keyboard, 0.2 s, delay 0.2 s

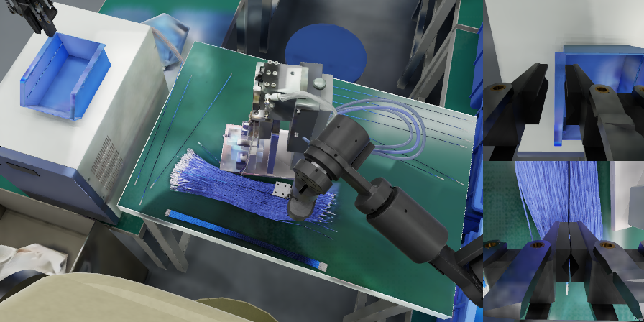R 124 888 313, 8 97 23, 31 -24 92, 1. L -431 739 664, 0 100 0, 95 0 -31, 16. Camera 938, 0 91 42, 100 0 0

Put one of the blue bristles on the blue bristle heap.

R> x1 L> z2
